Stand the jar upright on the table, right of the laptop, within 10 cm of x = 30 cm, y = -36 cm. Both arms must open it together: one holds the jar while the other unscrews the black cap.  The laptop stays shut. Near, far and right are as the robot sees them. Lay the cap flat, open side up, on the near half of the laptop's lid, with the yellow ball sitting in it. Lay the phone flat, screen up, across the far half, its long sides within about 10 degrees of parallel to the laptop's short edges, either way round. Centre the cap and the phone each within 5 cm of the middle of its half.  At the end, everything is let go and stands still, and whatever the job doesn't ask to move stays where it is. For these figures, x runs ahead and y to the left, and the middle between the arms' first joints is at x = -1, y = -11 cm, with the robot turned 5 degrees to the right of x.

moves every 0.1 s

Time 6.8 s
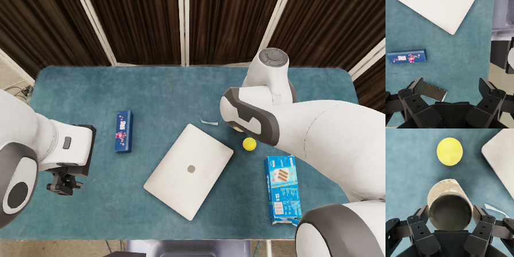C569 R548696340500600501404500471064e557569242 L435641280500600501496501400085e428559161

R500500501499500500460
R500501500499500500460
R500501501500500500460
R500501501500500500460
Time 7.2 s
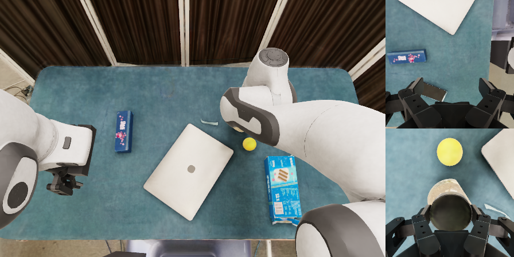C569 R548696340500600500404500471060e557569242 L435641280500600501496501400085e428558161

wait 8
L507504501499501498500
L513508502497502496500
R500493501 L530518504494505491500
R500486501 L545528506491508486500
R500468499 L561540510488512481500
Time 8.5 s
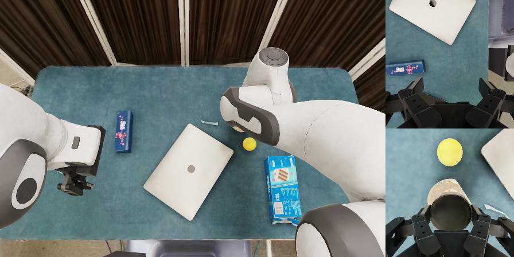C569 R548696340500600500404500471060e557568241 L443644280509600497492498400085e427557165

R500450497 L571548514486514478500
R499440476500499501490 L576553517485514476500
R497436454501498501490 L577554519484514475500
R495452429501497502490 L577553521485514474500
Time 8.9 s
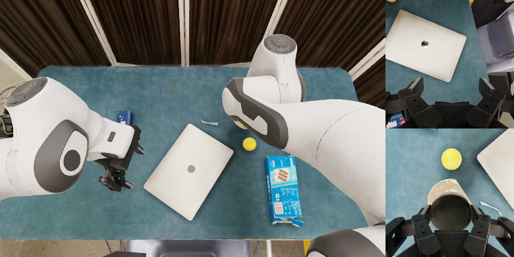C569 R549683337502600500404502471060e556563233 L467657281534592481476489404085e426552185

R493470408501496503490 L576553522487514474500
R493485396500495503490 L576553523488513474500
R494493393501495503490 L576554522489513474500
R495495395502495503490 L577554522490512473500
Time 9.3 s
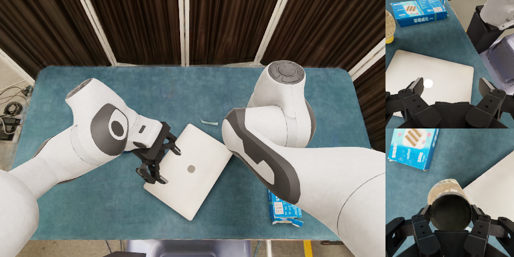C569 R547679311502600497405501467060e554554213 L490671285555576466460488409085e434552212

R495494398504495503490 L578553520490512472500
R496505408504496503490 L579553520491511471500
R496517417505496503490 L580553519492511471500
R496531441505497503490 L580552511493509474500
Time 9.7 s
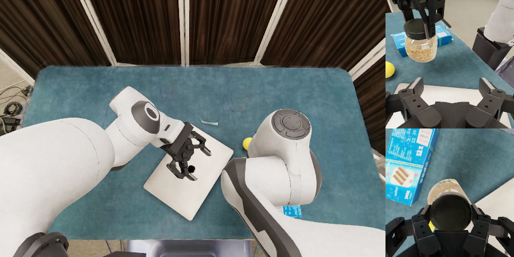C569 R547682285502600497407501464060e552550194 L514686288569555454448494415085e447563237

R497540463504498503490 L580550504494507476500
R497536482503498503490 L569542494496504483500
R497529494502499503490 L559533486497502489500
R497518501501499503490 L544522485499501494500
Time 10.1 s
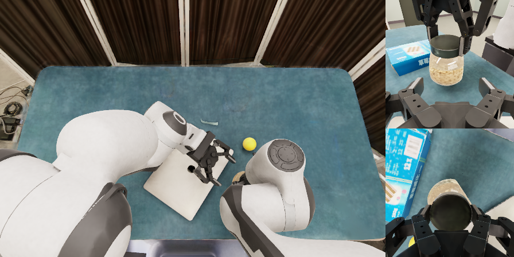C569 R547692278502600499407501463060e552550194 L534698285575541448443498418085e456576252

R497510503501499503490 L534516487500500497500
R498505503 L528513489
R498501504502499502490 L526514490
R498499504502499502490 L524515490
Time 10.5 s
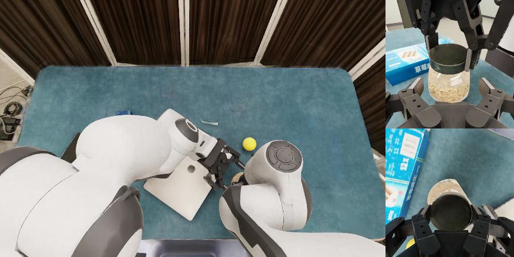C569 R546694278501600499407501463060e552550196 L542701280575540448443499418085e459578252

R498499504502499502490 L523517490
R499500503 L517514494
L511512499
L507509502
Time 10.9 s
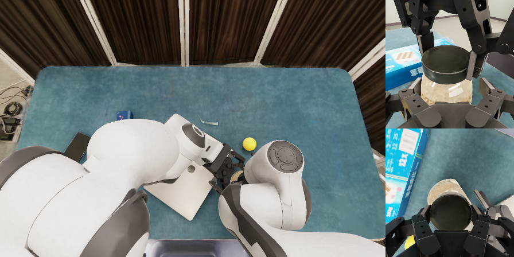C569 R546694279500600500407500462060e552550196 L545703277575540447443499418085e461580252

L505507504
L505507504
L505507503
L504507502
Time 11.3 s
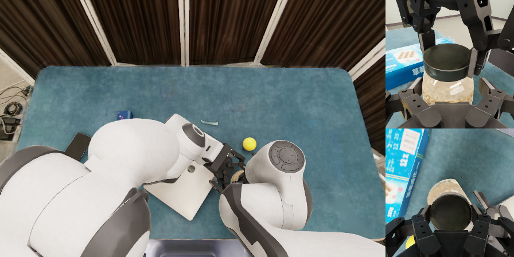C569 R546694279500600500407500462060e552550197 L546704278575540448443499417085e462580253

L503505501
L503503500
hold
hold
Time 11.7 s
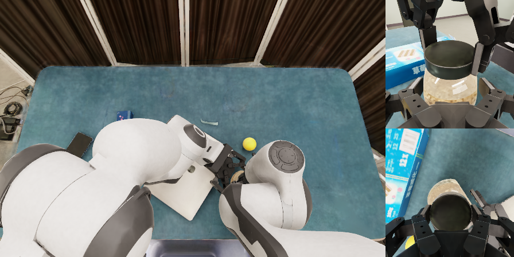C569 R546694279500600500407500462060e552550197 L547705278576540448444500417085e462582254

L499498500
L499498500
L499498500
L499498500
L499498500
L499498500
L499498500
L499498500
L499498500
L499498500
L499498500
L499498500
L499498499
L499499499
L499499499
L499500498
L499500498
L499500498500500500460
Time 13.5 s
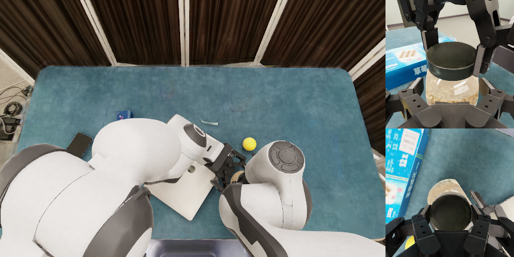C569 R546694279500600500407500462060e552550197 L547705278576540448444500417085e462581254

L499500498500500500460
L499500498500500500460
L499500498500500500460
L499500499500500500460
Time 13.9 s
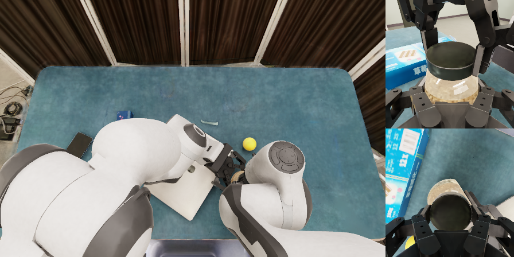C569 R546694279500600500407500462060e552550197 L547705278576540448444500417065e462581254

L499500499500500500460
L499500499500500500460
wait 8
R500499500500496500490
R500499500500492500490
R500498500500481500490
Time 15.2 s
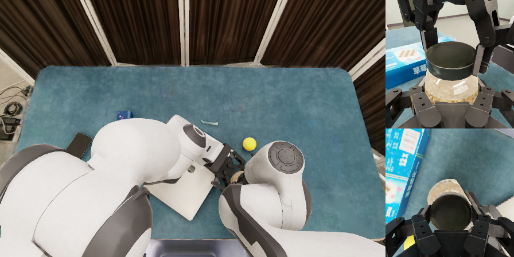C569 R546694278500600500409500459060e552550197 L547705278576540449444500417065e462581253

R501498500500472500490
R501498500500462500490
R501497500500455500490
R501497500500450500490
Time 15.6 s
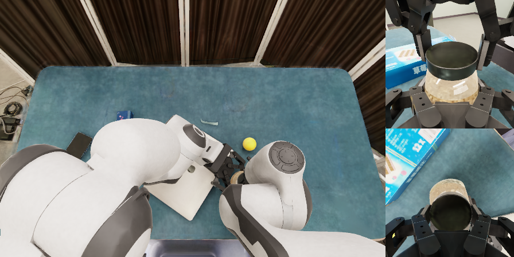C569 R546694279499600500430499429060e553550197 L546705278576540449444500417065e462581253

R501496500500448500490
R501496500500447499490
R501495500501446499490
R501495500501445499490
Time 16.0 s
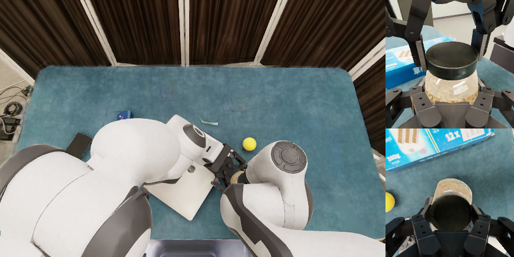C569 R546694279498600500476499403060e554550197 L546705278576540449444500417065e462581253

R501494499501445498490
R501490499501445498490 L501503499
R501486499501446498490 L501506499
R501470499501457498490 L501509500
